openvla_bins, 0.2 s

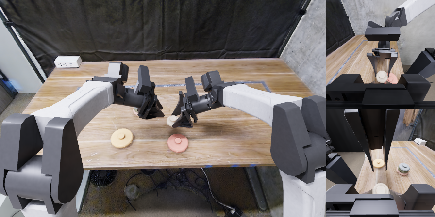R 46 48 673, -91 30 30, -2 -73 68, 50. L -10 12 629, 90 16 40, 15 76 -63, 33. Camera 626, -1 -68 -73

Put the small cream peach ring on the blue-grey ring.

128 128 128 128 128 128 28 130 127 132 128 129 128 113
